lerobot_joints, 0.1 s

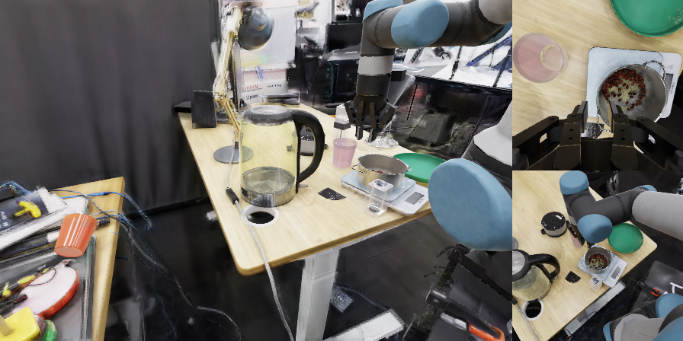R joints -196 -95 129 -121 -92 53, 394 18 149, -6 -3 -100, -93 -36 6, 26. Camera -94 521 394, 82 -31 -48, -36 -93 -2
{"j1.pos": -195.7, "j2.pos": -95.3, "j3.pos": 129.2, "j4.pos": -121.3, "j5.pos": -92.3, "j6.pos": 53.0, "grip.pos": 30}

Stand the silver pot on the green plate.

{"j1.pos": -195.3, "j2.pos": -94.4, "j3.pos": 130.7, "j4.pos": -123.5, "j5.pos": -91.6, "j6.pos": 54.6, "grip.pos": 30}
